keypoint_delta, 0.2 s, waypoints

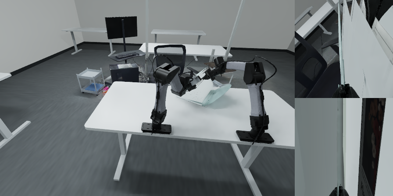R 491 555 1150, -58 69 44, 55 73 -41, 1. L 364 515 1028, 59 7 80, 60 63 -49, 2. Camera 715, 0 55 83, 100 0 0

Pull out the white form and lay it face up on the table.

R517479485499503494494497498 L500500500497497502502502497
